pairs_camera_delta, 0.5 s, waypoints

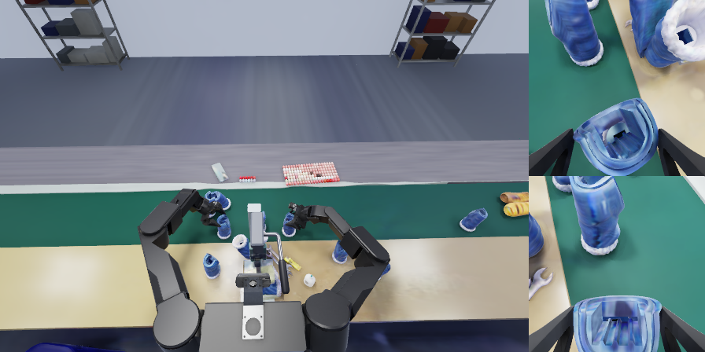R 128 220 1253, -69 26 67, 30 -74 60, 67. L -219 221 1241, 69 57 44, -22 75 -62, 70. Camera 1227, 0 -64 -77

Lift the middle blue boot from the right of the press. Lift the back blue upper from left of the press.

R: rotation rx=-0.2 ry=+0.7 rz=+0.0 grip=+27 | L: position x=-2 y=+0 z=+0 rotation rx=+0.0 ry=-0.6 rz=+0.4 grip=+24
